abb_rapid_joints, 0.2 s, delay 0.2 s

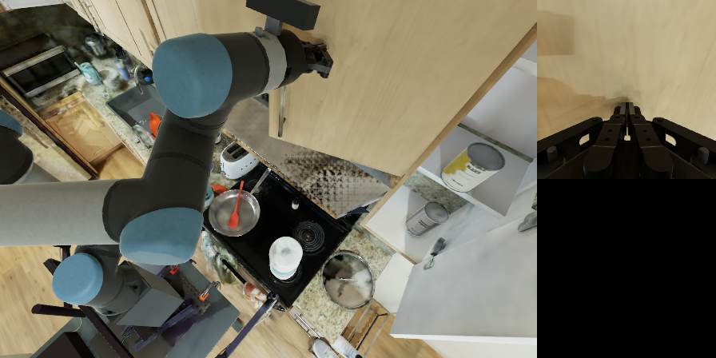R joints -231 -91 84 -143 -42 -23, 610 -250 1187, 94 2 -34, 2 -100 -1, 1. Camera 228 -460 1444, 40 34 -85, 64 -76 0
MoveAbsJ [-230.9,-90.6,84.2,-143.1,-42.2,-23.2], vmax, fine, tool0;
g_MoveTo 1.1;

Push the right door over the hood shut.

MoveAbsJ [-227.3,-86.5,80.1,-145.5,-46.5,-19.9], vmax, fine, tool0;
g_MoveTo 0.0;
